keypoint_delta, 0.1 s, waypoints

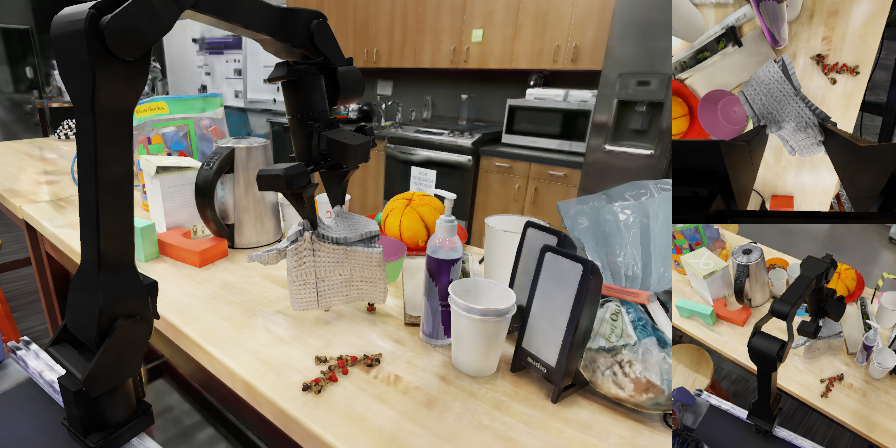R -15 197 604, 16 99 -5, -59 6 -80, 53. Camera 357, 0 33 94, 100 0 0

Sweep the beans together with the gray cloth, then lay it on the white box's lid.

R500499499495501496503501507
